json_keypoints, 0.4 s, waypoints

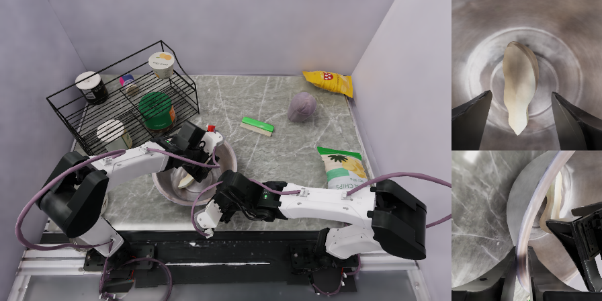R 169 12 101, 24 61 -76, 59 53 61, 15. L 281 79 64, 36 -36 -86, -73 -69 -1, 73. Camera -123 8 861, 51 -2 -86, -1 -100 2
{"right": {"points": [140.2, -61.1, 192.3, 158.3, 2.5, 90.7, 178.7, 20.9, 111.7]}, "left": {"points": [237.8, 122.4, 166.7, 247.1, 46.7, 62.9, 315.0, 110.8, 64.3]}}

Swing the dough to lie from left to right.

{"right": {"points": [140.1, -61.0, 192.3, 160.5, 4.7, 93.1, 176.3, 19.0, 109.4]}, "left": {"points": [248.8, 120.9, 134.6, 253.0, 47.2, 30.3, 320.3, 104.0, 30.0]}}
